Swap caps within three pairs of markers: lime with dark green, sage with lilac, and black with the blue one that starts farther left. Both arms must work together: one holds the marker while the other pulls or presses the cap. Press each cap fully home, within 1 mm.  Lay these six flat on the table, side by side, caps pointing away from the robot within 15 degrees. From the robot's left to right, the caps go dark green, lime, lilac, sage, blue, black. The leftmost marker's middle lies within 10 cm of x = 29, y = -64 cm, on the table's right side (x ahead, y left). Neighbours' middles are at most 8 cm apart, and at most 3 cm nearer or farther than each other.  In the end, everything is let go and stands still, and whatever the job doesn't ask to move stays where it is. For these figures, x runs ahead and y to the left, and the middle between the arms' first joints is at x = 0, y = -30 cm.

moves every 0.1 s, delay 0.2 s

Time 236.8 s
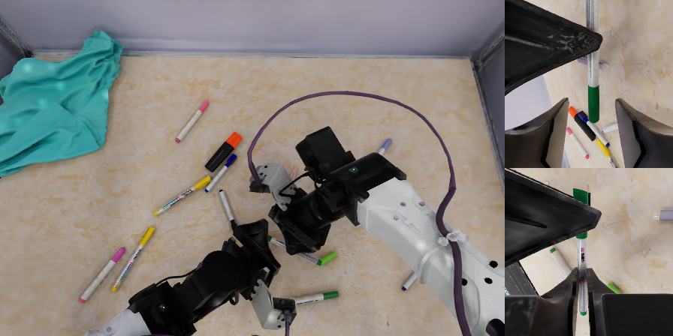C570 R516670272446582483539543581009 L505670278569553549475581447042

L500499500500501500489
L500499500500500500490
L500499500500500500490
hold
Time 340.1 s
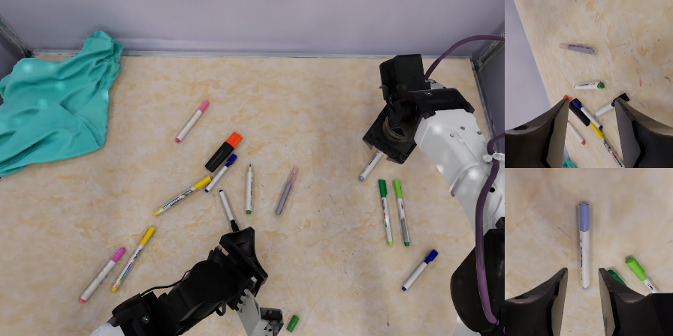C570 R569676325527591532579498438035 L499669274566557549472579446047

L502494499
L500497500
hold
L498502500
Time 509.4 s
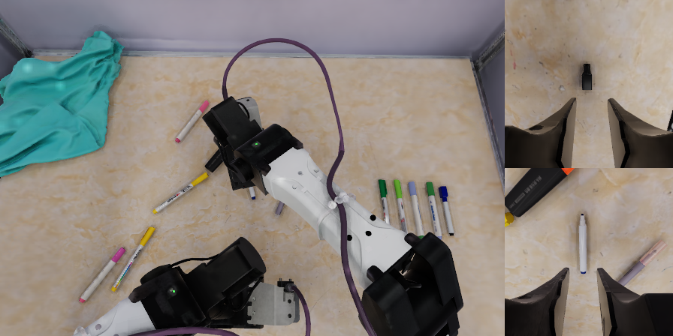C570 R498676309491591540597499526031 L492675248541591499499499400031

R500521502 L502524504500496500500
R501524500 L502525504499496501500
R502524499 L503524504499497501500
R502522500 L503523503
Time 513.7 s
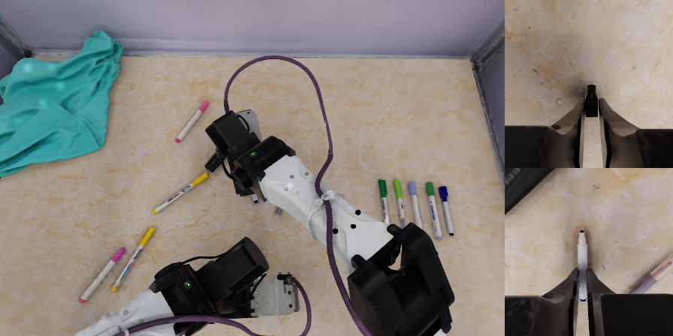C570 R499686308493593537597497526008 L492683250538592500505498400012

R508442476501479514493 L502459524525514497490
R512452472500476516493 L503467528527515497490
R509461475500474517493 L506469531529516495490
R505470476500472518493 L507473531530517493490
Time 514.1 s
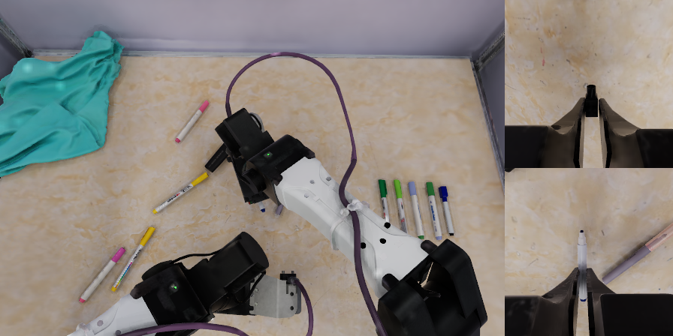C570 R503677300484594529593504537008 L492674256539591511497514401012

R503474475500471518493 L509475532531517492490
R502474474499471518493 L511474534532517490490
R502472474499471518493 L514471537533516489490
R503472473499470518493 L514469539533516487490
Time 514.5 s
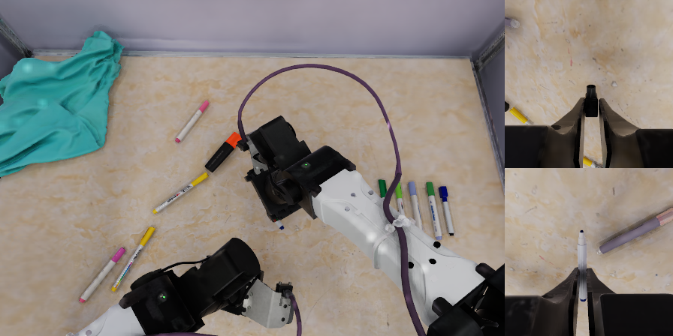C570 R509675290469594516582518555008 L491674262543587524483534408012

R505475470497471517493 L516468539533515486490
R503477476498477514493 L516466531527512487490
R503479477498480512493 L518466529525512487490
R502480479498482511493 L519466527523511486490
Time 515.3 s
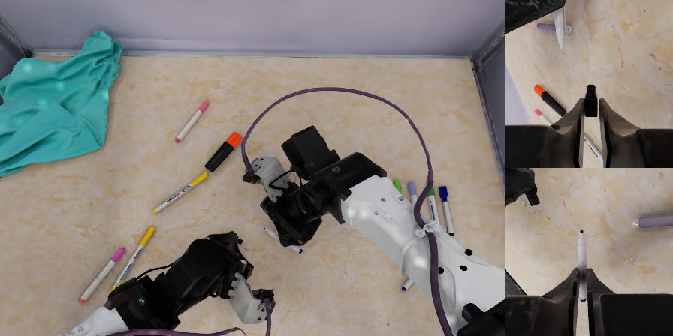C570 R514675276452587489551538577008 L492675276558568545472568433012

R499480490500491508493 L522481509512508491490
R498480492501493507493 L519481506510507492490
R498480495501495507493 L519480504509506492490
R497481496501497506493 L520478501507505493490
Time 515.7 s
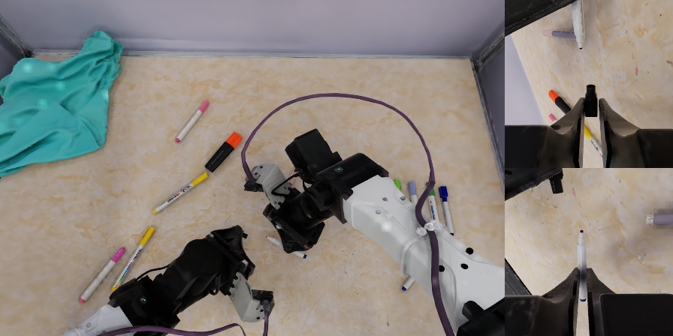C570 R516675273451585483545541579008 L494675279563562547471575440012

R497480497501497506493 L520479500506505493490
R497481498501498506493 L517480500505504494490
R497480498502498506493 L515480500505504495490
R497482500502498505493 L514479500505504495490
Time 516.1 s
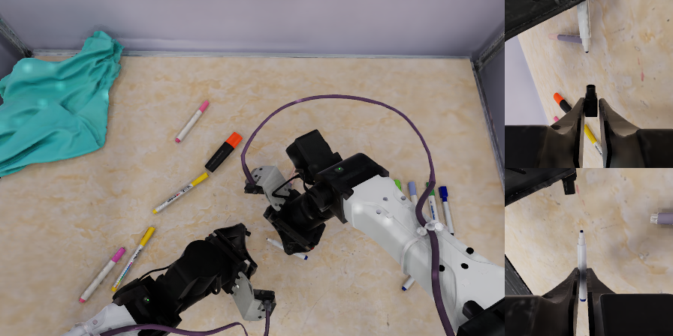C570 R516675272451585482543542580008 L496675280565559548472577443012

R496485501502499504493 L513479500505504495490
R497491501501499503493 L513479500504504495490
R497496503 L512480500504503495490
R498498505 L510482501503502496490
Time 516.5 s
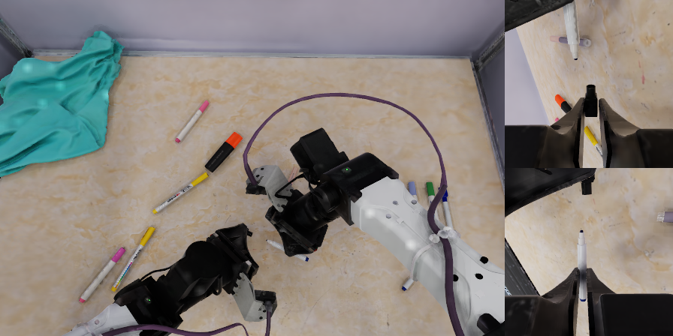C570 R515671271447583481540543581008 L497675280565558548472578444012

R498498505 L508482502503502496490
R499499504 L507484503503501496490
R499501502 L504489503502500497490
R500502502 L501496502
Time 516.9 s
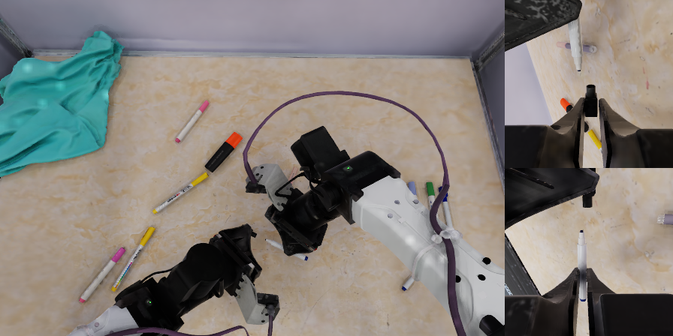C570 R515670272446582481539544581008 L499672279568556548472580446012

R500502502
R500502501
R500502501
R500502501
R500502501
R500502500
R500502500
R500502500
R500502500 L501501499
R500502500 L502501499
R500502500 L504501497499499499490
R500502500 L507501496498498498490
R500502500 L506501496498498498490
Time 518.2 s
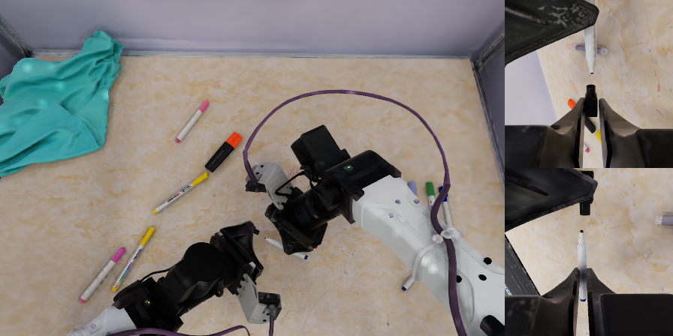C570 R515669272446582482539543581008 L500670280569553549474581448012

L504501498499497498490
L502502500499496498490
L501503500499497499490
L500504500499497500490
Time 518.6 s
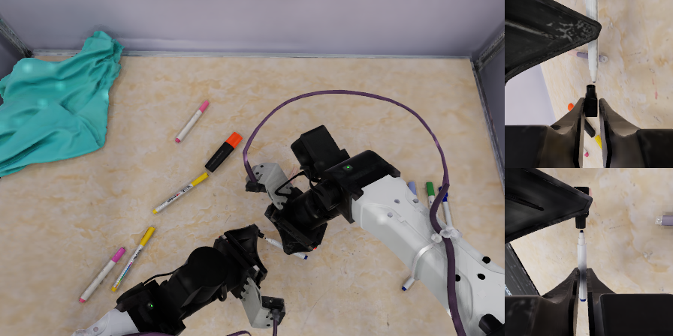C570 R515670272446582482539543581008 L502669278571552547475581447012

L499505501499497501490
L498505501499497501490
L498505501
L498505501
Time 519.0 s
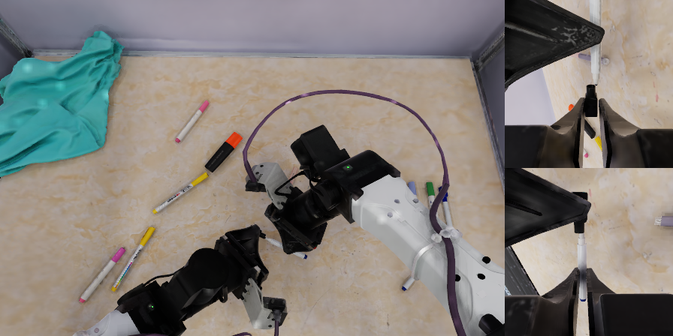C570 R515670272446582482539543581008 L503669278571552548476582447012

L499505501
L499505501
L499504501
hold
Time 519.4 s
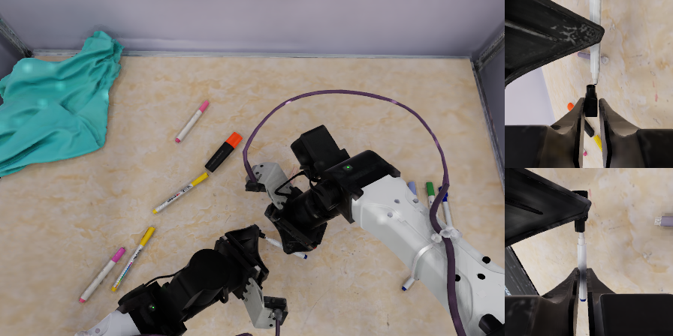C570 R515670272446582482539543581008 L502669278570552549477581446012

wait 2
L501499499
L502499498
L504500497500502500490
L505499495
L505500495
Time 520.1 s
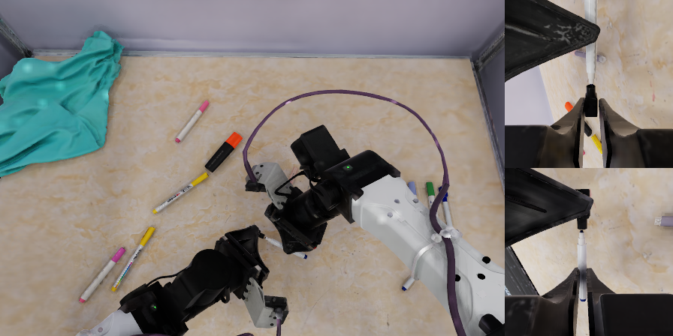C570 R515670272446582482539543581008 L502670278569553549477581446012

L505500495500502500490
L504500496
L504500496
L504499496
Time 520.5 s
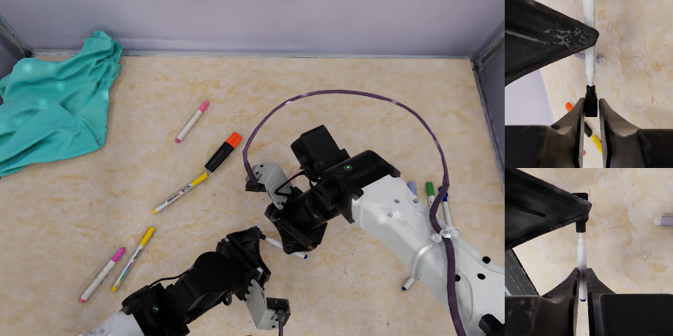C570 R515670272446582482539543581008 L503670277569553549477581446012

L503499496
L504499496
L503500496
L503499497
L503499497
L502500497
L502500498
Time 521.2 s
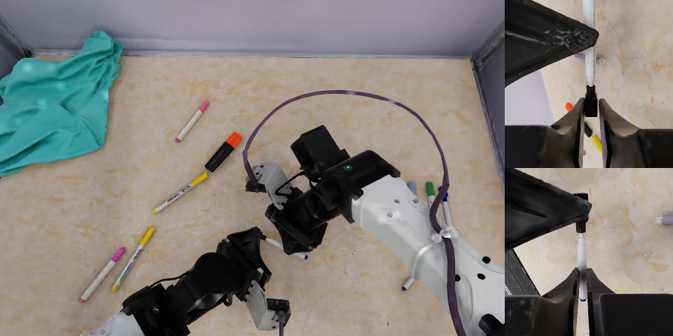C570 R515670272446582481539544581008 L503670277569553549476581446012

L502499498
L502500498
L502500498
L502499498
L502499498
L502499498
L502499499
L501499499
R499500502
L502499499
L503500498
L505500498499500499490
R500500502501501501493 L508500497499500498490
R501501503 L508502498499499498490
R500501503 L509501498
R499499504503501502493 L510499499499500497490
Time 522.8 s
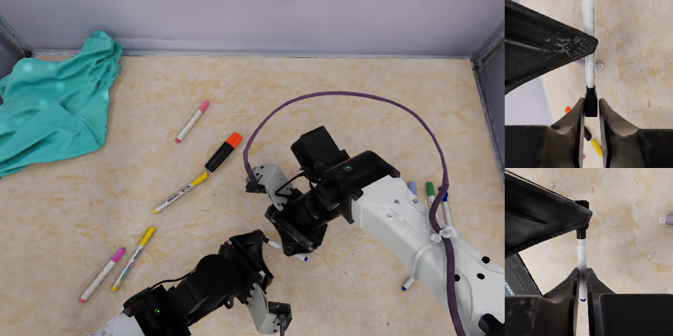C570 R515670271446582480539545581008 L504670276571553547476580446012

R498498506504501503493 L511497499500501496490
R497497505504501504493 L512496498500502496490
R497495506504501504493 L514495498500503495490
R496494506504501504493 L515493498500503495490
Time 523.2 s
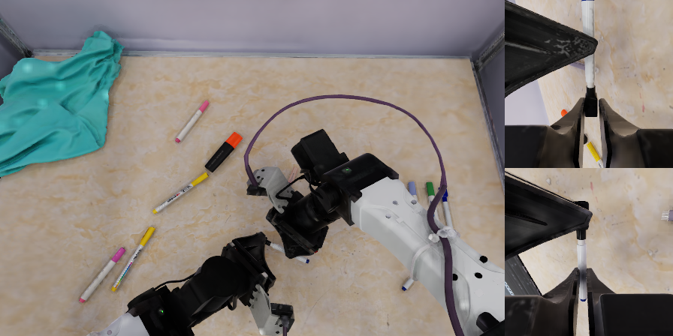C570 R516671270447583480540545580008 L505672275571554546476580444012

R497493505504501504493 L514492498500503495490
R497494504503501503493 L513493497500503495490
R497495502502500502493 L510495496500503496490
R496497501 L509497496499503497490
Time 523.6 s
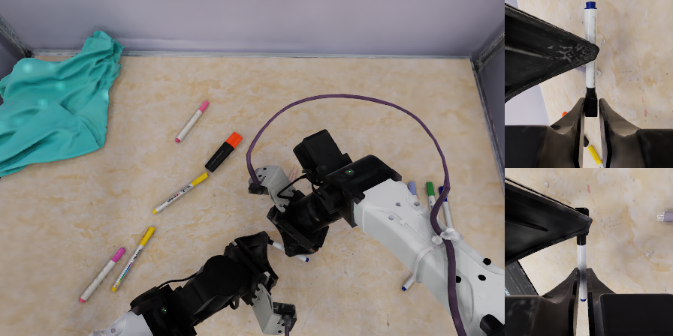C570 R516671271446582482540544581008 L507671275571553546477580445013

R496497501 L509497496499503497490
R496497501 L509497496499503497490
R496497501 L509497496499503497490
R497497502 L508497496499502497490
R497497502 L508497496499502497490
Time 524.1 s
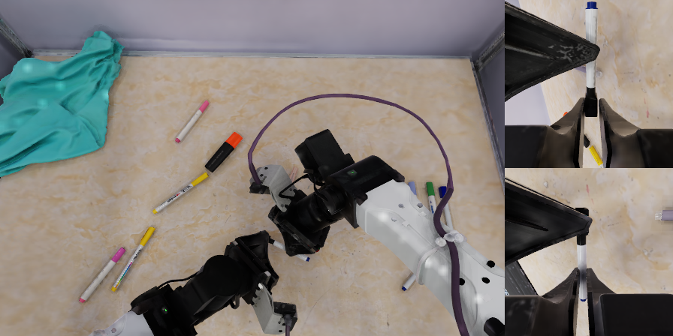C570 R516671272446582483540543581008 L507671276572552546477581445013

R497497502 L507497495499503498490
R496497502 L507497495499503498490
R496497502 L506497495500503498490
R496497502 L506497495500503498490
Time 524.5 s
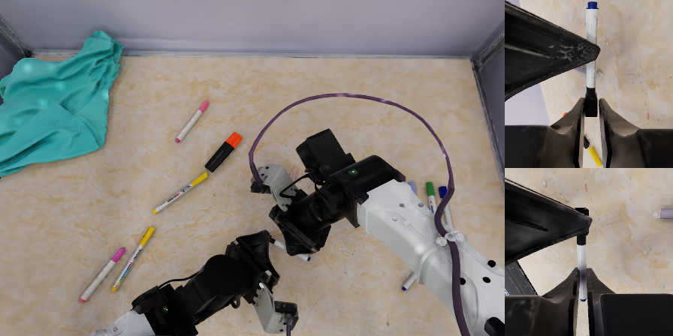C570 R516671272446582483541543580008 L507671276572552546478580445013

R496497502 L506497495500503498490
R496497502 L506497495500503498490
R496497502 L506497495500503498490
R496497502 L506497495500503498490
R496497502 L506497495500503498490
R496497502 L503497497500501499490
R496497502500499501493 L500497498500499501490
R496497502500498500493 L497497499501497502490
R496497502 L494497500502496503490
R495496503 L493497501502496503520
R495496504 L493496502502496503520
R495497504 L493497502502496503518
R503503492495498496493 L481502512502491505500
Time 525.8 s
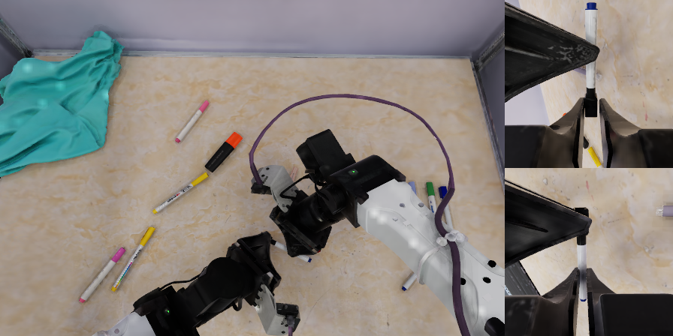C570 R516670273445582485540542581008 L510671274573551545478581445022

R509509480490499493493 L474503520503488506500
R512511479489499493493 L472503522503487506500
R513510480490499493493 L473503521503487506500
R512508481490500493493 L474502520503488506500
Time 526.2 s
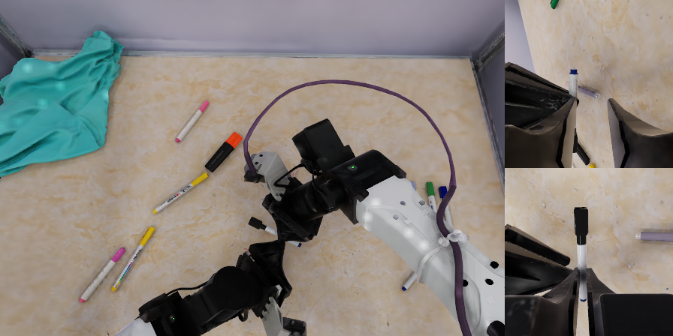C570 R512668277441580490538538584008 L513670270577550539476580445031

R511505483491500494493 L478503517503489506500
R509503485493500495493 L478501509503491505500
R506502491496500497493 L479499499502494505500
R503501497 L480497493502496504500
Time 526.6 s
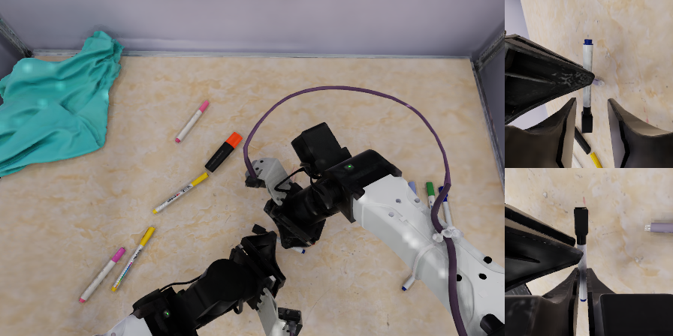C570 R514670274445582484539542582008 L509669274574551544478580445031

L480496490501498503500
R508500503502503499493 L485502492500499504500
R516499505503506499493 L490508493499499504500
R530498508505510498493 L493512496499499505500
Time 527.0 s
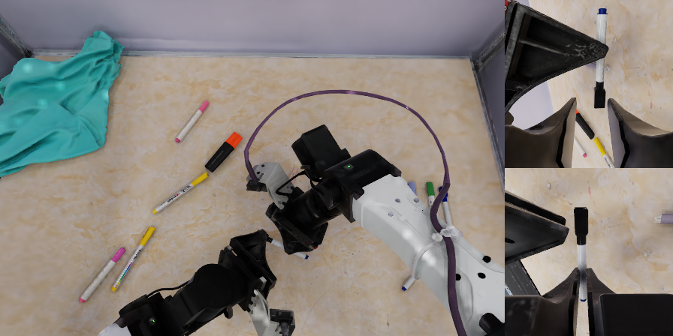C570 R515670272446582482539544581008 L505665273572550548480582446031

R541495511507514498493 L494513497499499504500
R544490517510516498493 L495512497499499504500
R544489520511517498493 L495511497500499504500
R544492519511517498493 L496510497500500503500
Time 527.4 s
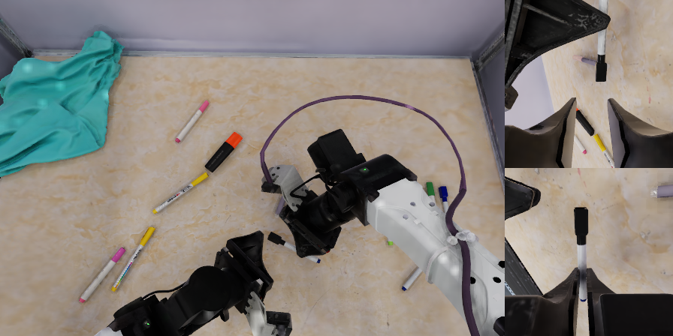C570 R521671271448583483545544578008 L504664272572550548480581446031

R547495517510517497493 L497508498
R535497514508513497493 L499505499
R535496515508513497493 L501502500
R537497516509514496493 L502501500
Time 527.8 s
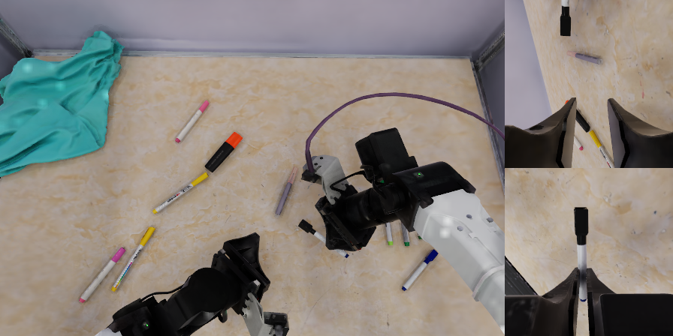C570 R536669275448586498559537572008 L502667272570552549478581445031

R545497515509517496493 L502501500
R538496514508514496493
R537496515509513496493 L502499500
R538497515508513495493 L502498500
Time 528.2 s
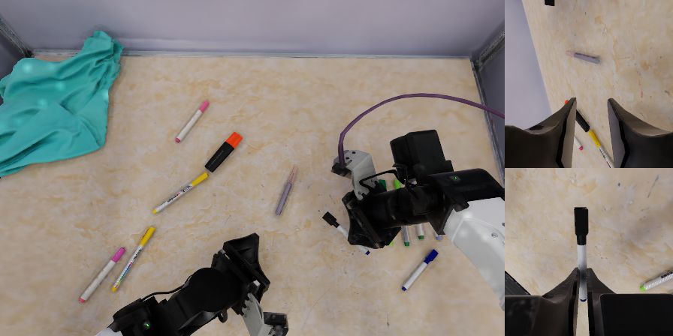C570 R547668278451587508569533564008 L502667272570553549477580445031

R546499515509516495493 L502498500
R539498514508513495493 L502498500
R539497514508513495493 L501499500
R540497515508513494493
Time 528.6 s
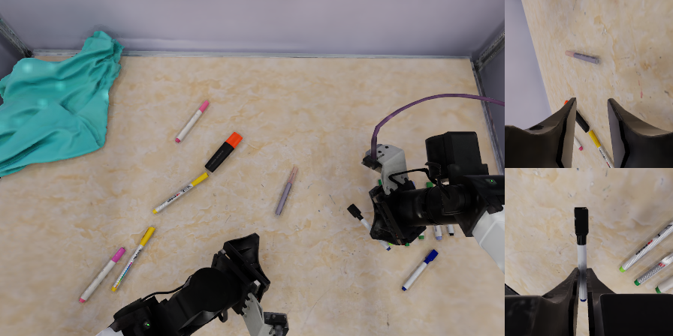C570 R558668280456588517578528555008 L502667272570553549478580445031

R547497516509515493493
R540497514508513494493
R540497514508513493493
R541497514508513493493
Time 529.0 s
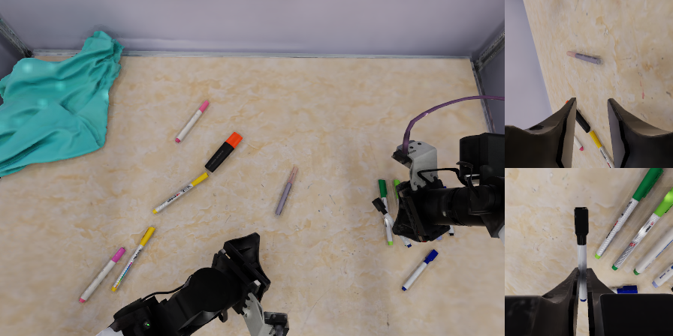C570 R569669283462589524586524545008 L502667272570552549478581445031

R550498516509516492493
R542497514508513493493
R542499515507513492493
R542502516507514492493
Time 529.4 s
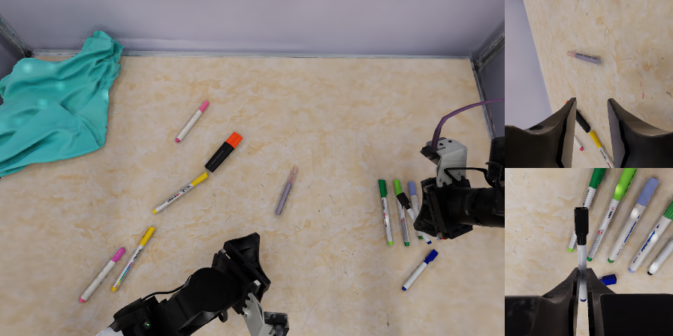C570 R579669285470590531592519535008 L502667272570552549478581445031

R551504518507517491493
R544503516506515493493
R544507517505515493493
R544509518506515492493
